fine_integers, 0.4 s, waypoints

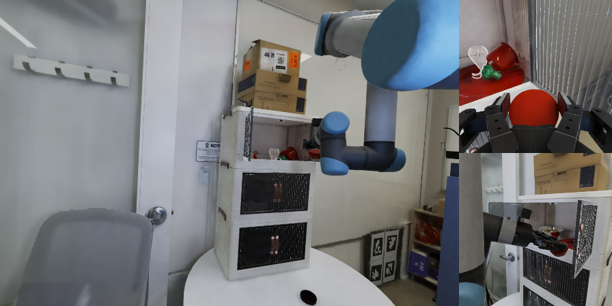R 581 -205 647, 78 -56 -28, -58 -81 -1, 61. Camera -68 461 628, 94 -35 -3, -35 -94 6
58141,-20469,64666,21488,-7064,16184,6058

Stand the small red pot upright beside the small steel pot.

60306,-23020,47107,21548,-10010,14268,2066
